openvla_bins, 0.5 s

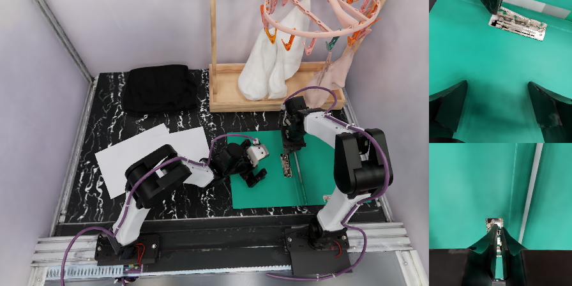R 278 29 968, 0 27 96, 100 -6 2, 6. L 161 85 952, 84 -9 54, 37 81 -45, 91. Camera 899, -1 -48 -88

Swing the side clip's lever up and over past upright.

128 128 127 129 127 127 0 128 128 128 128 127 128 255
